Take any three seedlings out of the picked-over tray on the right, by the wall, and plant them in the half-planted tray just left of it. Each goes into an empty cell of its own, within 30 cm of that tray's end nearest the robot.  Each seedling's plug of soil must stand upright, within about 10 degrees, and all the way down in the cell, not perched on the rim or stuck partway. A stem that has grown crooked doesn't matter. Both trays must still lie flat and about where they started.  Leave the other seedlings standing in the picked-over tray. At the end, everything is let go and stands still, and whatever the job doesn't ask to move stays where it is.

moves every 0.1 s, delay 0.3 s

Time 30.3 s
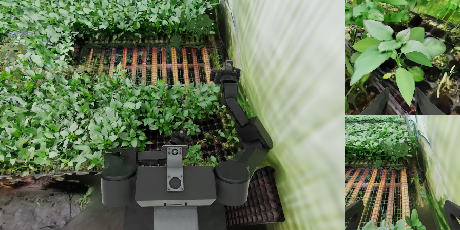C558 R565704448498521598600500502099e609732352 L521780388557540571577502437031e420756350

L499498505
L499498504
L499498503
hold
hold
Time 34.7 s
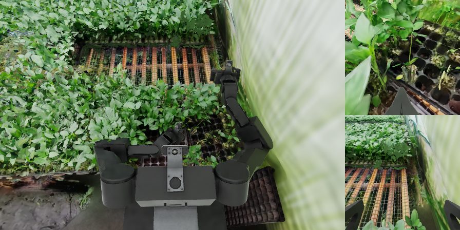C558 R565704448498521598600500502099e609732352 L513767387561544567572506431000e410744355

L506500504494501506532
L514494511492502509525
L522491514490503511506
L524489519490502512500
L522490522489501512500
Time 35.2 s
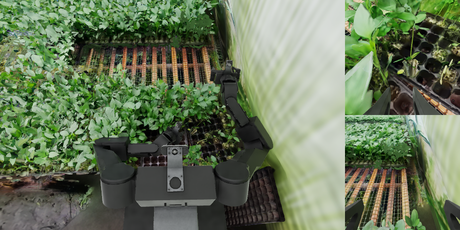C558 R565704448498521598600500502099e609732352 L513768387557556561570505429031e413741358

L522490524489501512500
L521489525489501512500
L521490525489501513500
L521490526489500513500
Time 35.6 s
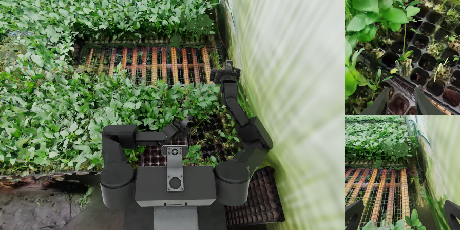C558 R565704448498521598600500502099e609732352 L521766392547576545566504425031e424731369

L522491525489500513500
L521491525488500513500
L521492525488499513500
L520491526488499513500e546457510
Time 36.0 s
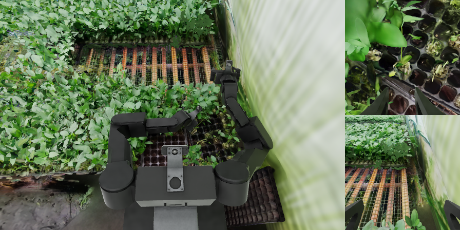C558 R565704448498521598600500502099e609732352 L529764398529592524561501421031e439718377

L519499523489499512500e546459506
L512505527496499512500
L509512517494498509500
L505513508495498506500e524487498
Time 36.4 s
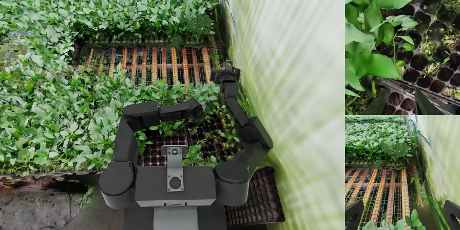C558 R565704448498521598600500502099e609732352 L536761404516598508558498419031e452708381

L504511505498498503500e517486499
L499507508502499503500
L502505506
L503508502
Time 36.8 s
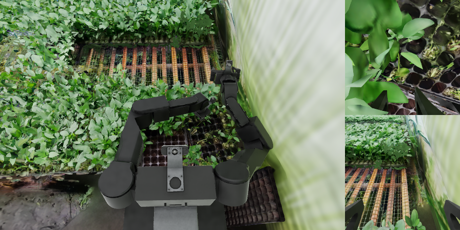C558 R565704448498521598600500502099e609732352 L538767406507600500559496419031e461702381

L504509501500500501500e512492499
L504510500e513491498
L501508502502501504500
L503500504
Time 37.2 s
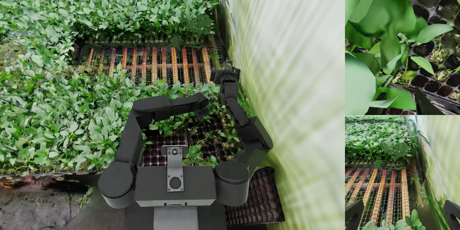C558 R565704448498521598600500502099e609732352 L538769408509600499560494420031e463700381

L503499503
L503499502
L502499502
L502499502
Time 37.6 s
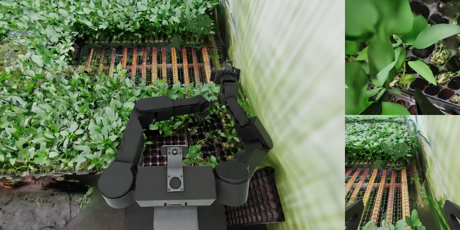C558 R565704448498521598600500502099e609732352 L538771408506600500560497420031e466699381

L502499502
L502499502
L501499501
hold
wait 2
